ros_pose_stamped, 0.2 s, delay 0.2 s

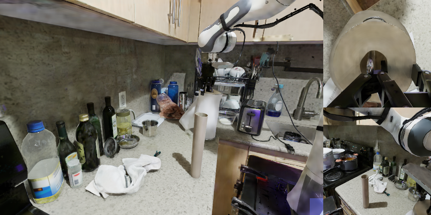R 470 -322 285, 1 0 -100, 37 93 0, 39. Camera 221 561 486, 49 -81 -32, -85 -53 2
pose: {position: {x: 0.4696, y: -0.3221, z: 0.2847}, orientation: {x: 0.191, y: 0.982, z: -0.002, w: 0.004}}
gripper: {position: 0.0388}

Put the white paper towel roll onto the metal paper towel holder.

pose: {position: {x: 0.4673, y: -0.3196, z: 0.3185}, orientation: {x: 0.194, y: 0.981, z: -0.002, w: -0.001}}
gripper: {position: 0.0384}
